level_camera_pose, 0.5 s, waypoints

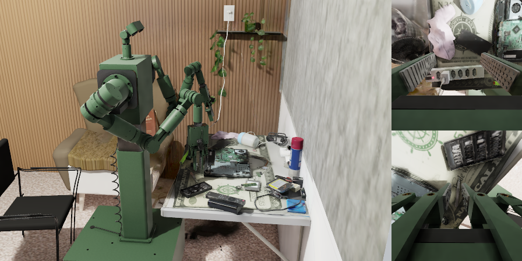R 11 791 1649, 0 100 0, -92 1 -39, 22. L 103 729 2207, 29 96 -4, -10 -1 -100, 85. Camera 874, 0 34 94, 100 0 0
R503698662500600500408501461022 L526682802529596496490499400085

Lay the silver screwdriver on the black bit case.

R498709672500600500405500470024
